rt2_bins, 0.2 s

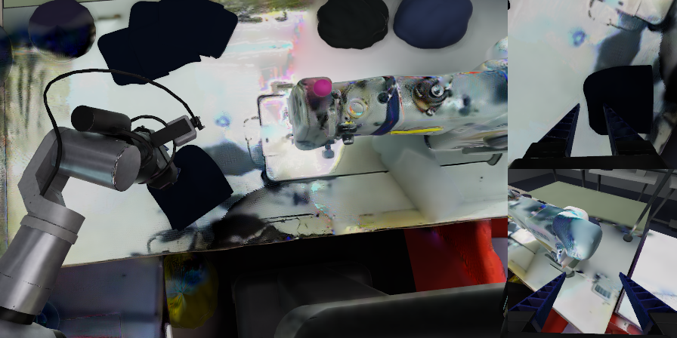R 260 -517 221, 73 39 -56, 50 -87 4, 103. L 322 306 24, 14 -31 -94, -91 -42 0, 48. Camera 169 186 841, 14 -6 -99, -11 -99 4

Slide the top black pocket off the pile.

0 128 128 128 128 128 128 0 128 128 128 128 127 128 150
